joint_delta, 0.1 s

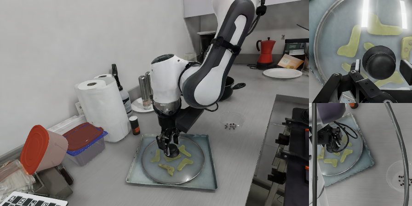R joints 2 37 19 -118 -26 151 40, 530 230 56, -1 0 -100, -3 100 0, 66. Camera 251 594 488, 60 -66 -45, -77 -62 -13

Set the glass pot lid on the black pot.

R503504497503498502503499
